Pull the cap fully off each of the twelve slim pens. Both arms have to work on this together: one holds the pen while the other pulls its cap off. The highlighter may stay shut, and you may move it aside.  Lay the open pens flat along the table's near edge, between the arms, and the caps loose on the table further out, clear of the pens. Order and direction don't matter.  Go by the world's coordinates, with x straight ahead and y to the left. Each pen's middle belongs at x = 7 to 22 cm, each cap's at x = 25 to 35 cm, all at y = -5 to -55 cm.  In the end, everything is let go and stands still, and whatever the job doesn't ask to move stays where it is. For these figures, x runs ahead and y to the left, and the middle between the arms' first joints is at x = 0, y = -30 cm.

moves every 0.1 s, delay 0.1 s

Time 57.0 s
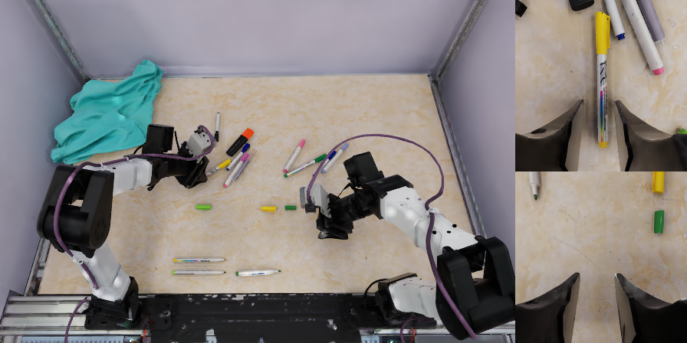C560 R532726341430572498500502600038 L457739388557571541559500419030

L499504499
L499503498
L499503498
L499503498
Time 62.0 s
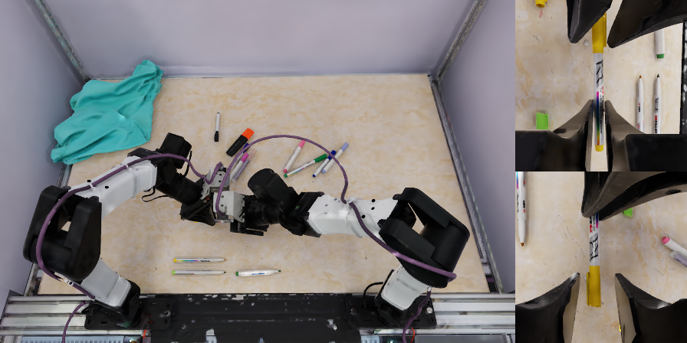C560 R482726347424563516501477597038 L470726347571568481499474403009

R502503498
R502503498
R502503498
R502503498
R502503498
R502502498
R502502498
R502502498
R502502498
R502502498
R502502498
R502502498
R501501499
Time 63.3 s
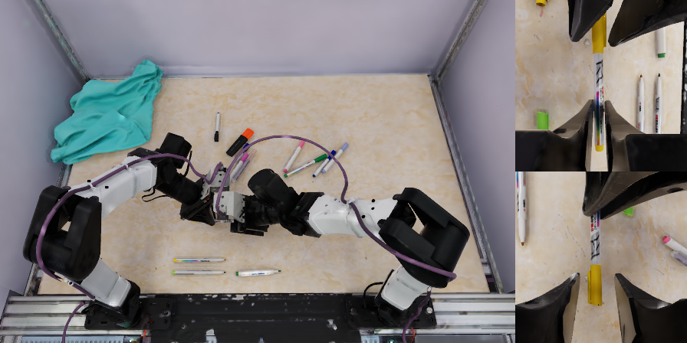C560 R483726347424564516501477597038 L470726347570568481499474403009

hold
hold
hold
hold
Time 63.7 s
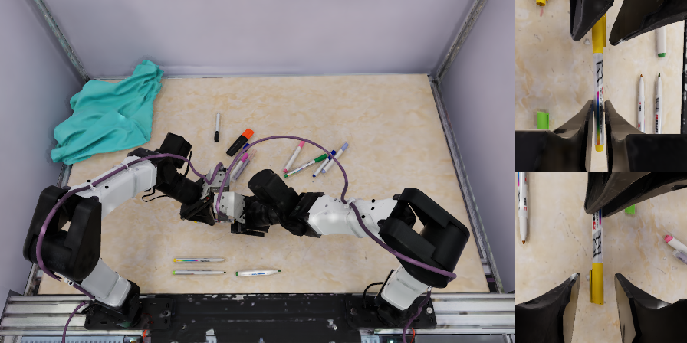C560 R483727347425564515501478598038 L470726347570569481499475403009

hold
hold
R500499500501500500462
R500499501501500500462
R500499501501500500475
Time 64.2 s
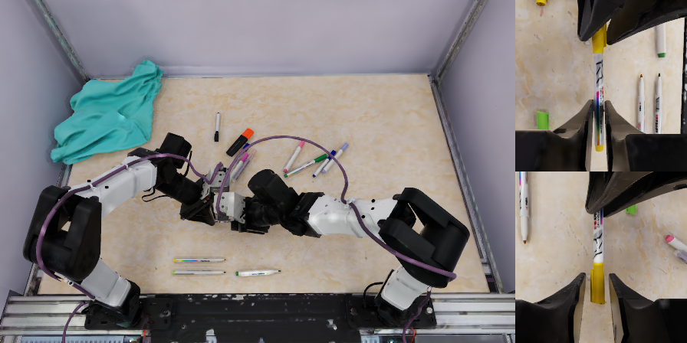C560 R483727347425564515500478598019 L470726347570569481499474403009

R500499501501500500488
R500499501501500500488
R500499501501500500488
R507499501 L493501499
R515499501 L486501500
R523498500 L478501499
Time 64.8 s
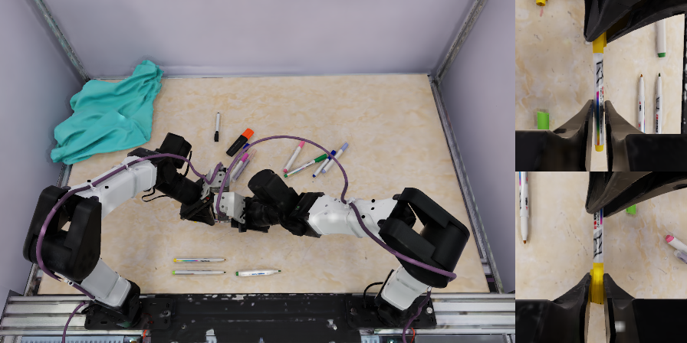C560 R483727347424564515500478598013 L470726347571568481499475403009

R530499499 L471502499
R538504499499501497490 L463505500500499504491
R546511498497502493490 L454510499500498508491
R543517504494503490490 L455513494501498512491
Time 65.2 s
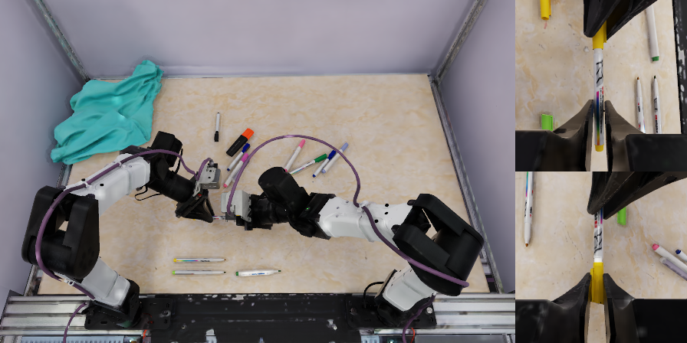C560 R486722347420558515500475597013 L466723349576563482497475403009

R521507508494500494490 L476504486501501507491
R495500522493498498490 L491502473504504504491
R480496535490497500490 L495502464506503502491
R459495541487497501490 L496508460510502501491
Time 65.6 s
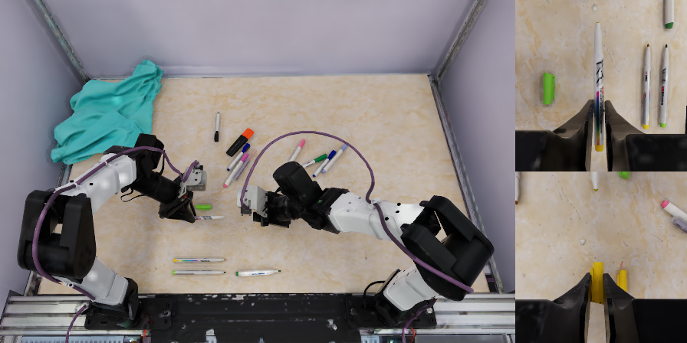C560 R495726351426565514502482598013 L457725347571569485502478403009

R447496537485497501490 L497514464513502501491
R442508520485497501490 L498522474515501500491
R444519508485498501490 L499526483514500500491
R457528495487498500490 L501526493512499500491
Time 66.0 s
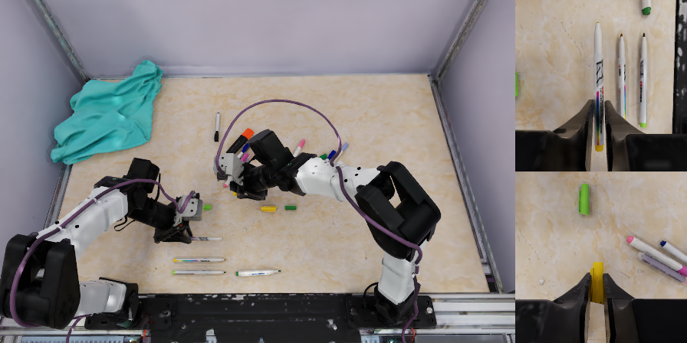C560 R480727366425566507502491600013 L455729335570570491499488401009

R468530492489499500490 L502523500510499500491
R480522495493500501490 L503521503508499500491
R485513500497500503490 L502520504506499500491
R486505503500500505490 L502518502504499500491
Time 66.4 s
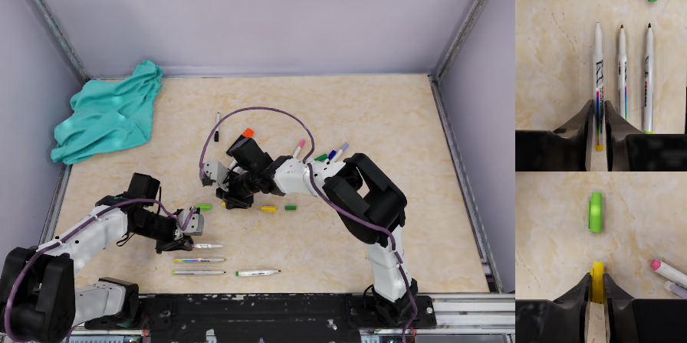C560 R473738363428569499501503600013 L455735334570571497499497400009

R486503503501499505490 L502516501
R488501501501499505490 L501513499
R490502499500499504490 L501509498
R492501498499499503490 L501507497
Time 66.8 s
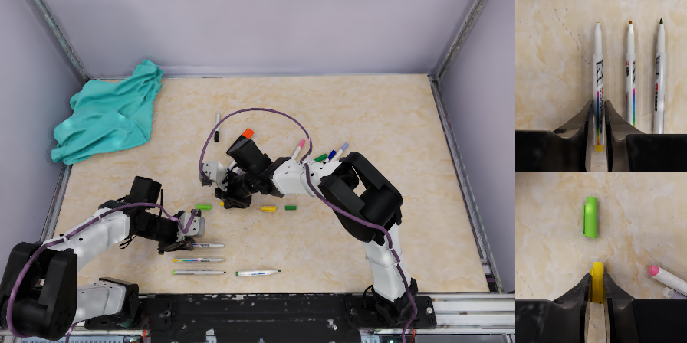C560 R472739365426568500502501600013 L455738335570571499499500400009

R493502497 L501507495
R494503496 L501507495
R494503496 L500507494
R495503497 L500506494
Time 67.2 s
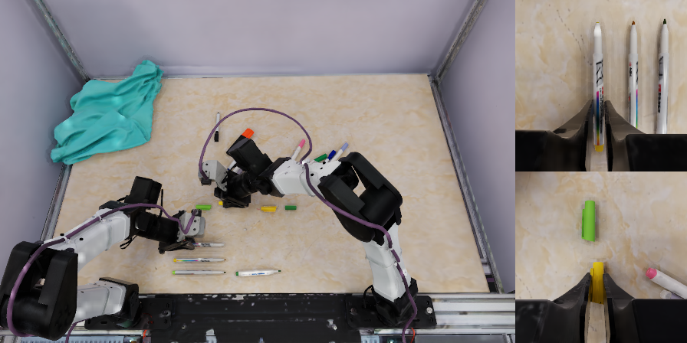C560 R471739365426567500502501600013 L456739335570571500499500400009

R496501497 L500503497
R497499499
R498499500
hold
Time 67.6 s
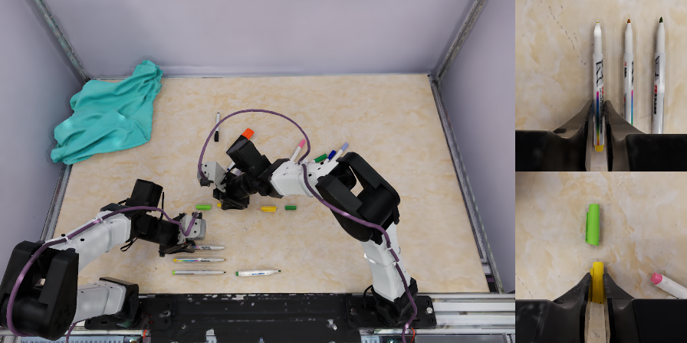C560 R470739364425566499501502600013 L456740334570571499500499400009

hold
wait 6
R500499501501500500514 L500500499500500500515
R500499501501500500513 L500500500500500500515
R500499501501500500512 L500500500500500500514
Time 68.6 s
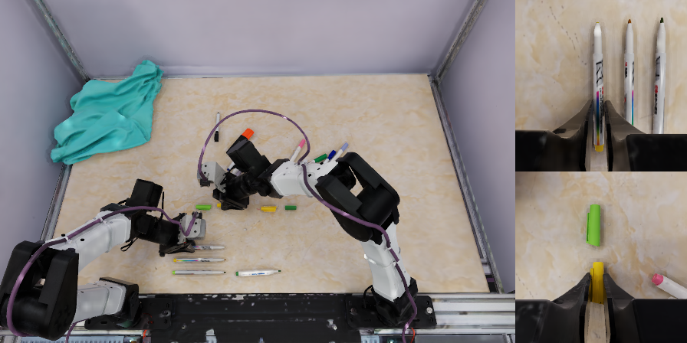C560 R470740364425566499501503600018 L456740334570571499500499400015

hold
hold
hold
hold
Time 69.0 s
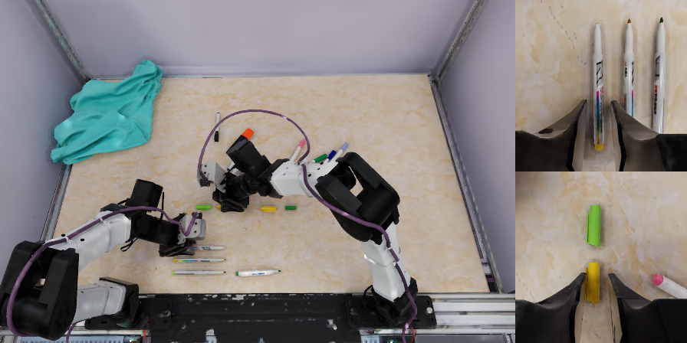C560 R470740364425566499501503600025 L456740334570571499500499400023

R497482504502500502500 L502483507504500499500
R494464507504501503500 L504466515507500498500
R499447505504501503500 L504467515507500498500
R507435501504501502500 L504473514506500498500
R525440494505500501500 L501488504
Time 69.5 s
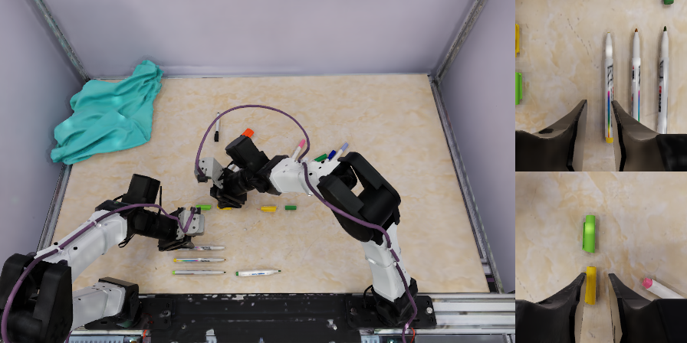C560 R468734365424565500501501600025 L456733338571570504500506400023

R539453490505500500500 L500496499
R561477484506501499514 L504483505499498500500
R579500477505501496514 L509470510500497500500
R589512474506500495510 L520463523500491499500
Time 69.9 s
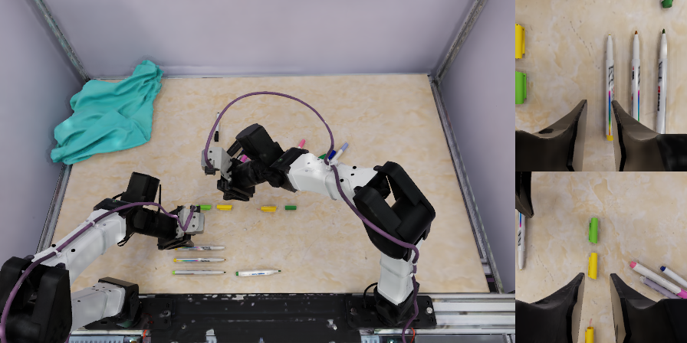C560 R477719362422562504501495600033 L457732338571570503500504400023

R585507476509499498500 L529463532501485499500
R580500476510497500500 L542477545498476500508
R579498474510496500500 L552487560498469500508
R577499473509496500500 L560493574499463499506
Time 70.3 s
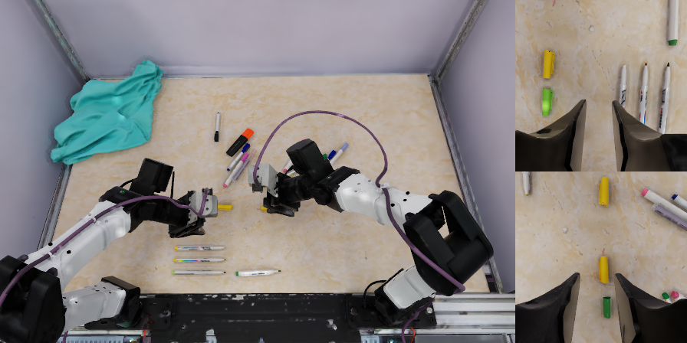C560 R504721357424564512504487599038 L466723343570571508508503400027

R577503469507495499500 L563492583502459498500
R564512468504494498500 L564486588505457496500
R551520468501493498500 L566483589507456495500
R531526470498492498500 L565482588507456495500
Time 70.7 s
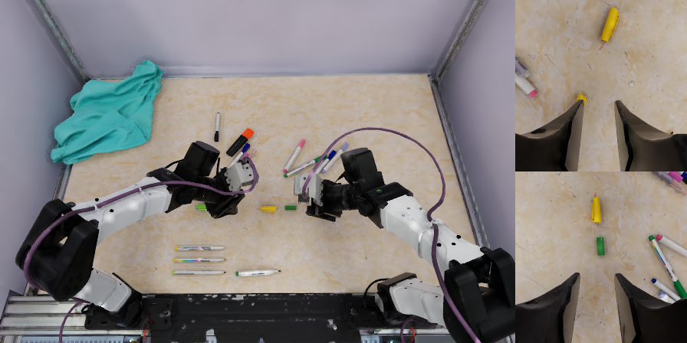C560 R527719354425562522507474596038 L484726361561576524537499407030

R520529472497492499500 L564484585506457495500
R510521478497494500500 L561485582505458495500
R504513482497495501500 L557487578505459495500
R501507485497496502500 L544501563503464497500
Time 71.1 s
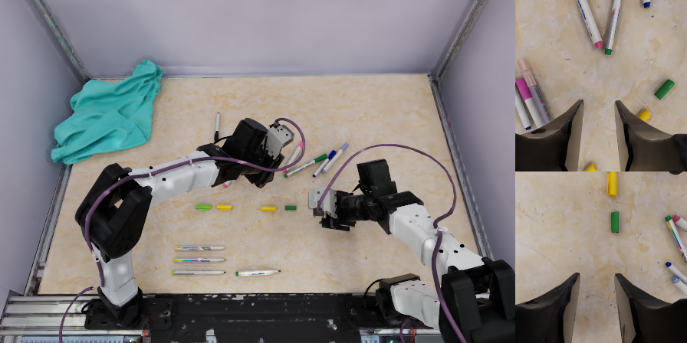C560 R534725350426564520502473596038 L506725384550574545567500426030

R500506486496497502500 L533514550502469499500
R501506486496498502500 L517524533501477500500
R501507486495499502500 L509527525501482500500
R501506487495499501500 L502514517502488500500
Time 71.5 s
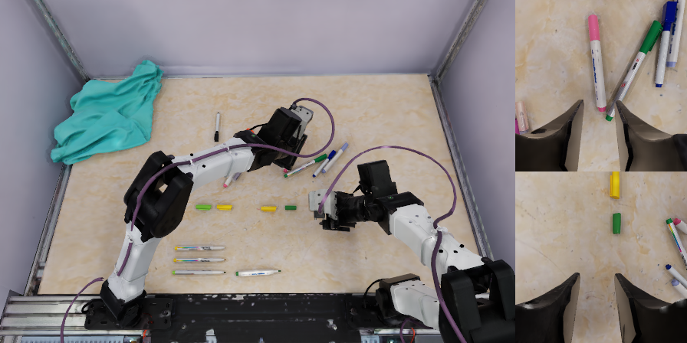C560 R534725349425563518500473596038 L518731397537574556583500444030

R501503491497499501500 L503499516504491498500
R500501496 L504489514505494497500
L505486514506495497500
L505487512505496497500
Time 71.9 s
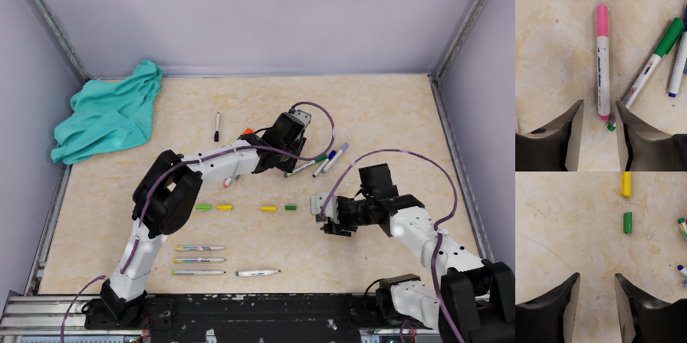C560 R534726346424563515500476597038 L517736398533576556586500450030

L505487512505497497500
L505489511505498498500
L503494508504498498500
L502498505
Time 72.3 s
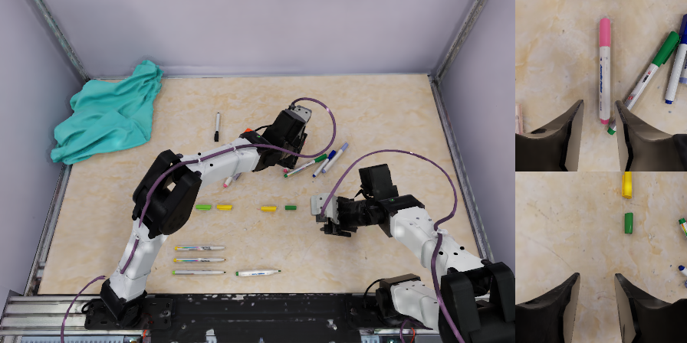C560 R534726346424563515500476597038 L518733400532574559588501452030

L502500503
hold
L500502499
L499503498
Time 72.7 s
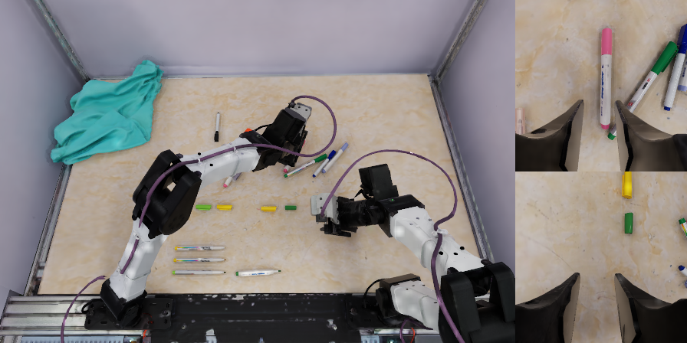C560 R534726346424563515500476597038 L518732401533571562588500453030

L499504498
L499504497
L498504497
L498505497
L498504497
L498504498
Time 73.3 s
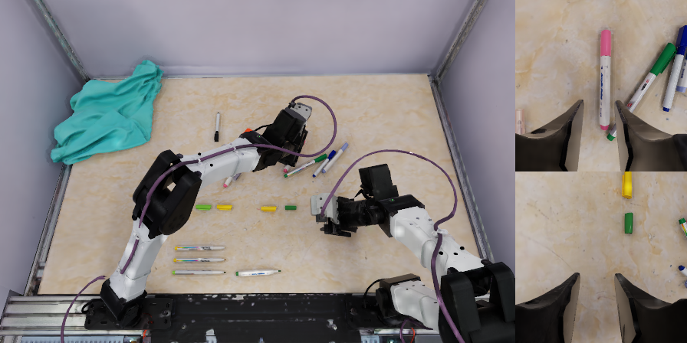C560 R534726346424563515500476597038 L518732401533571562588500453030

L499502499
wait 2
L503503500499501501500
L506505501
L507509501499502501500
L509509502
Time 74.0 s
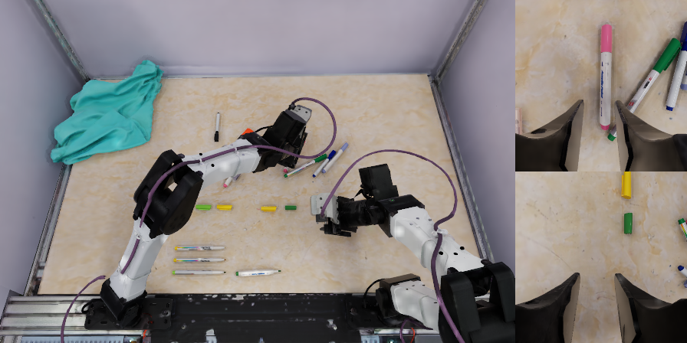C560 R534726346424563515500476597038 L518734401532573561588501452030

L508507503
L508505505502502498500
L508503506503502497500
L507504505502501497500
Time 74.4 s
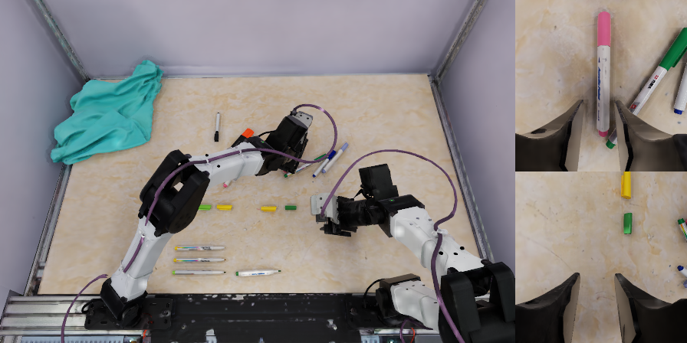C560 R534726346424563516500476597038 L519740400531574560588502452030

L505504504502501498500
L504505502
L503504501
L502503501
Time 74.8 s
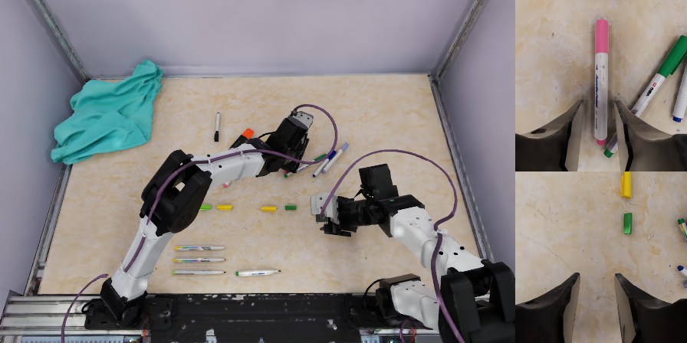C560 R534726346424563516500476597038 L520740401533572561588501452030

L501503500
L501503499
L501503499
L501503499
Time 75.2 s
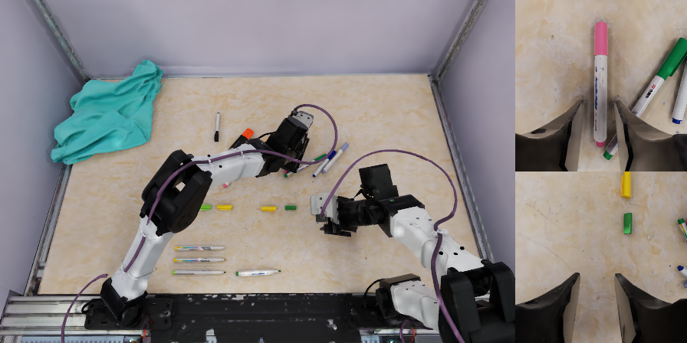C560 R534726346424563516500476597038 L520740402533572561588501452030

L500503499
L500503499
L500503499
L500503499
L500503499
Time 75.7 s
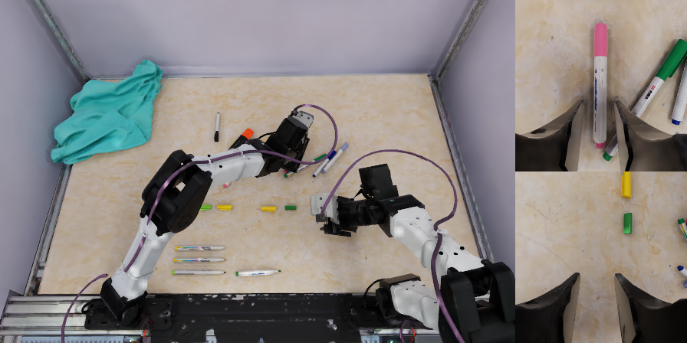C560 R534726346424563516500476597038 L520740402533571562588501452030

L499503499
L499503499
L499502499
L499502499
L499503499
L499503499
L499502499
L499502499
L499502499
L499502499
L499502499499501501469
L499502499499500501470
L498502499499500501480
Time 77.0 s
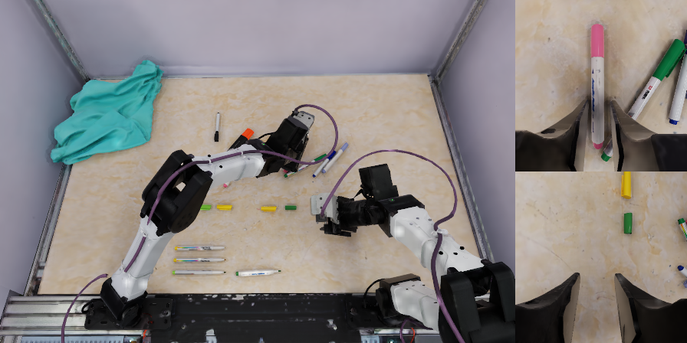C560 R534726346424563516500476597038 L521740402534571561587500451020

L497502500499499501489
L497502500499499501489
L497502500499499501489
L498484501
L500465502500499500490
L498447497500502499490
L499431494500505498490
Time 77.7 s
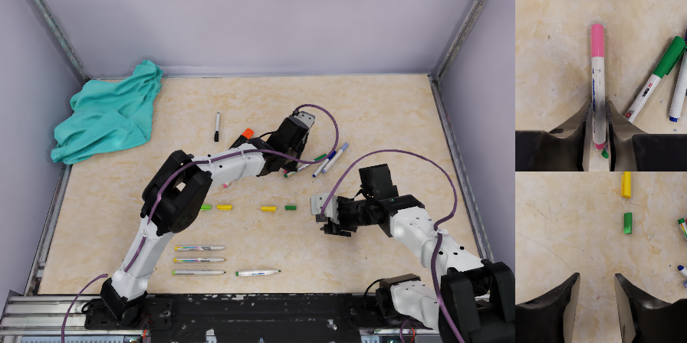C560 R534726346424563516500476597038 L520740401533573560587501451012

L497422482500512495490
L496413471500519492490
L492420455499529488490
L487437440497537487490
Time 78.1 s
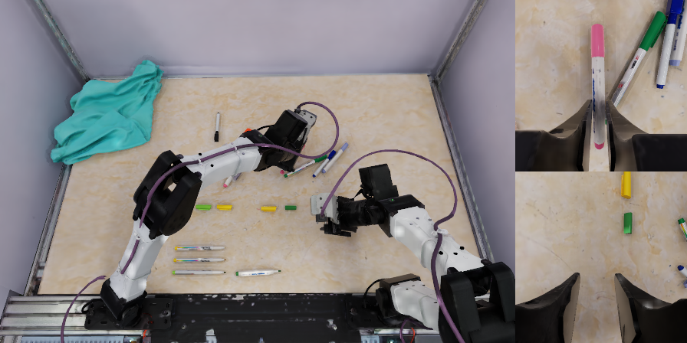C560 R534726346424563516500476597038 L519731394538577551581499441012

L485459429495544488490
L486471428494547488490
L487477430494547486490
L487478430494547485490
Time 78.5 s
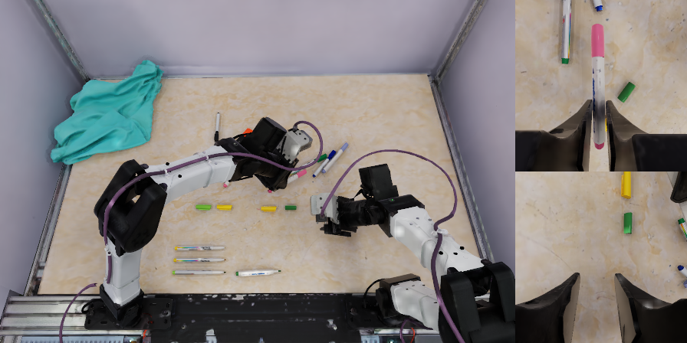C560 R534726346424563516500476597038 L513726371557579523552487416012

L489482437495542485490
L492486445496537486490
R496500500499500500500 L495488461498528487490
R492500500497500500500 L497490473500521489490
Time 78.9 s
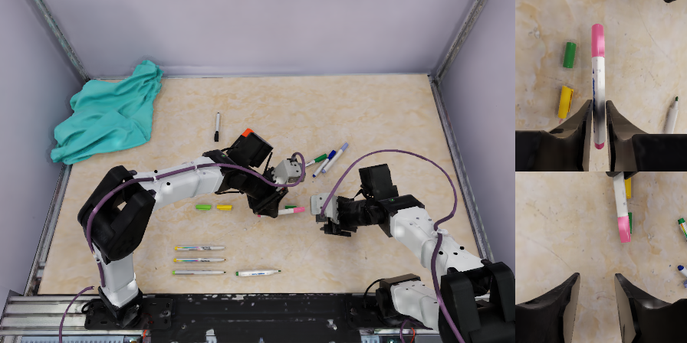C560 R534726346424563516500476597038 L508730353565576491516475404012

R482499500 L500484485501513490490
R473498501 L503479493502508491490
R466495504 L504477497502504492490
R464495507501504501500 L503477499502502493490
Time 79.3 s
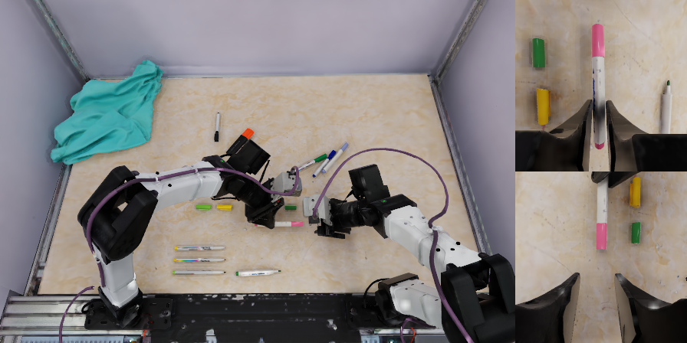C560 R529727345424564511497479598038 L507732347565573482503473404012

R470496509501505501500 L503478499501501493490
R476495511502506501500 L503478500501501493490
R486494511502506502500 L503479500502501494490
R492493511502505502500 L502482502502501495490
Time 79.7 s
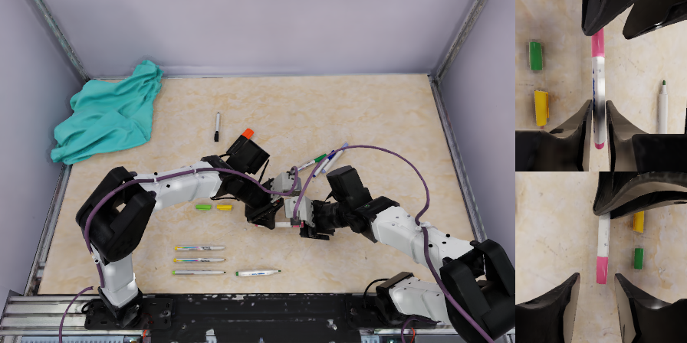C560 R520728344425565511496480598038 L507730347567572481501473404012

R495493509502504502500 L501490502501500497490
R496493507502502502500 L499498502
R496494506 L499503502
R496494505 L499503501
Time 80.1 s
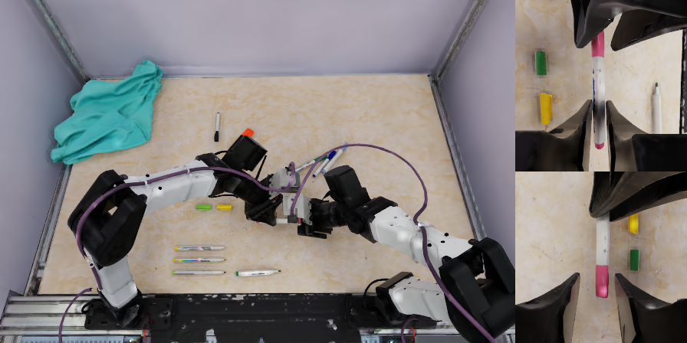C560 R520728345425565513499479598038 L508726347570569481499475403012

R497494504 L500503501
R497495504 L500503500
R498496503 L500503500
R498496502 L500503501
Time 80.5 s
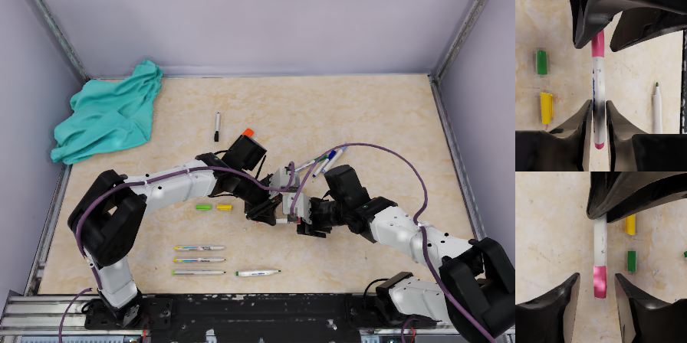C560 R519727346425564514500479598038 L508725347570569482499475403012

R498497502 L500503500
R499497502 L500503500
R499497502 L500503501
R499498502 L500503501
L500503500
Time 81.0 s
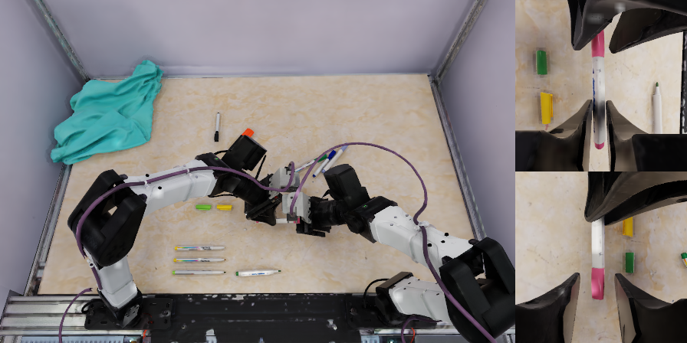C560 R519727347424564515500478598038 L508726347570569481499475403012

L500502500
hold
hold
hold
R500500500500500500462
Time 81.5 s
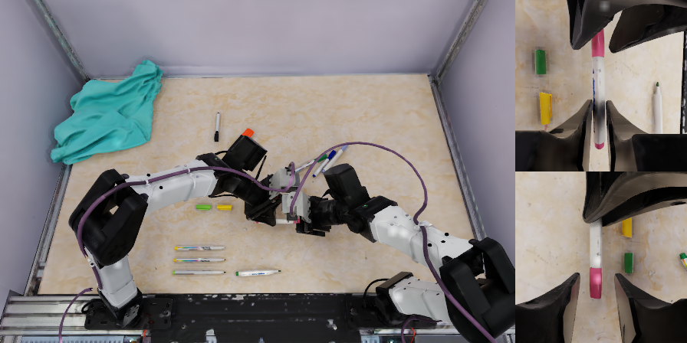C560 R519727347424563515500478597038 L508726347570569481499475403012

R501500500500500500462
R501500500500500500475
R500500500500500500490
R500500500500500500490
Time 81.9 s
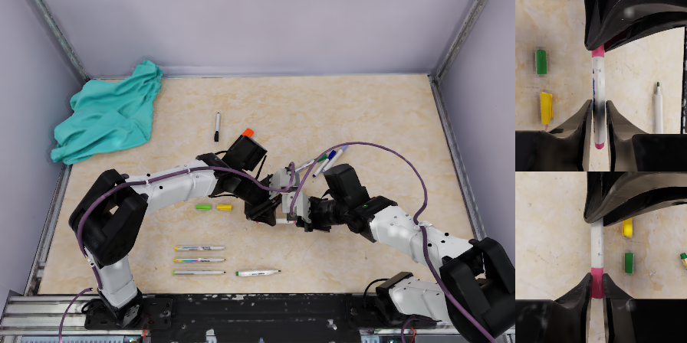C560 R519727347424564515500478598011 L508726347570569481499475403012

R500500500500500500490
R508500500 L492500500
R516499500 L485501500
R523499499 L477501500
R529500497 L469502499
R535503494498500497490 L458504496499499503490
R541507492496502495490 L448508495497498506490
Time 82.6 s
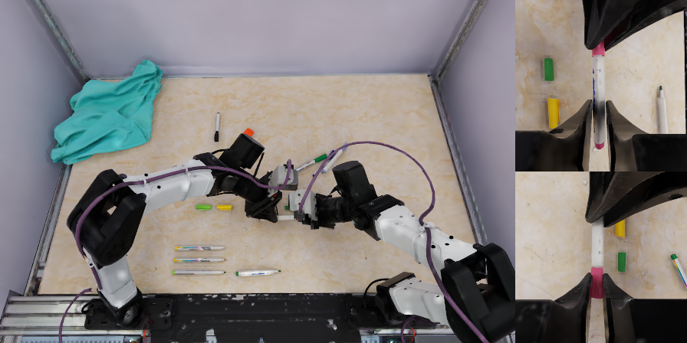C560 R520723348420558514499474597011 L509724349575564482495479402012

R538511496494504492490 L448511488496497510490
R520508497494500494490 L469501485499499506490
R502503510493496497490 L489493477505502502490
R495502525492497499490 L497492469508503499490
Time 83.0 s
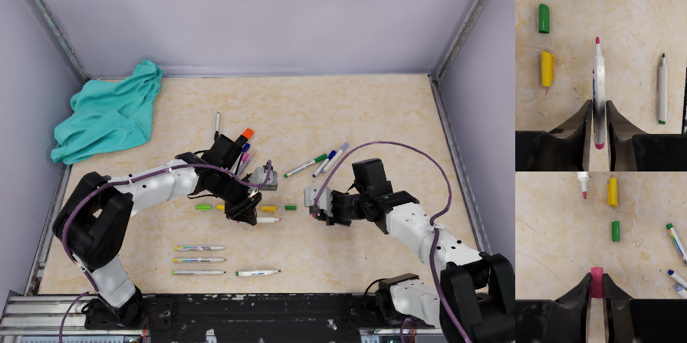C560 R530724351424563518503476597011 L495727348570569482502473404012

R483503537489497499490 L498496462510502499490
R474501542487498501490 L500499462511501499490
R453494540485498501490 L503498467514499498490
R437490534483499502490 L504496472516497497490
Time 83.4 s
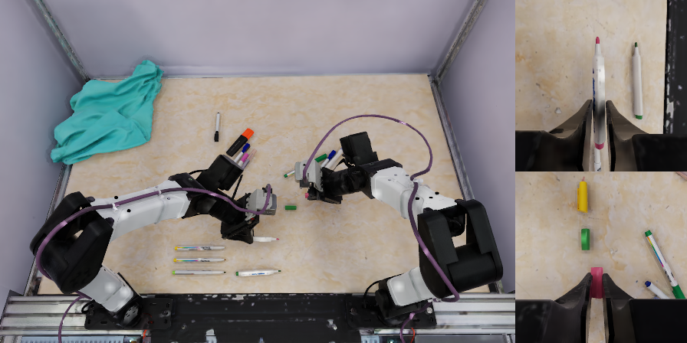C560 R525725366425565512501483599011 L494727334568572483497479402012

R433502516483500501490 L505501481516496497490
R441518504483502500490 L504506490516496496490
R463531495485504498490 L505511500513495496490
R476533496488504498490 L504514505511495497490
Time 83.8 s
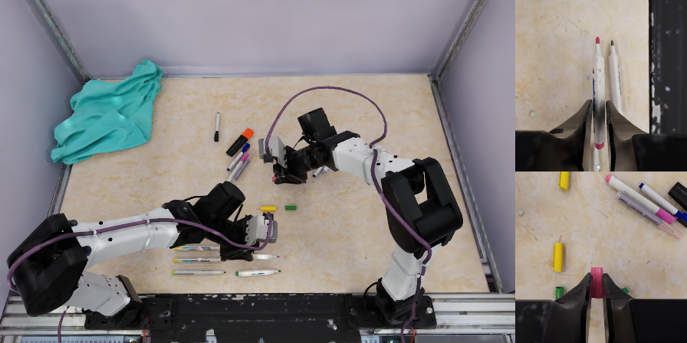C560 R505725374424564502497494600011 L494730325567573490496491401012

R487526500493504499490 L506513508509496496490
R493520502497503500490 L508513508507497495490
R496517502 L507516506505498496490
R498517499 L505517504503498497490
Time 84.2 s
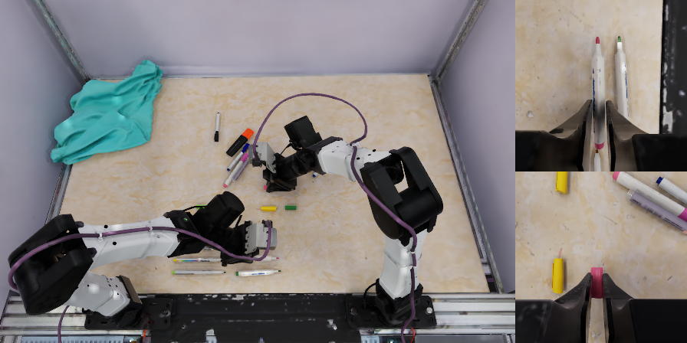C560 R500734374425566499500501600011 L493735326568574496498496400012

R500518495 L505513503503499497490
R501519492 L506509503503499496490
R503517490497500499490 L505505503503499496490
R503514489496500499490 L504503502503499497490
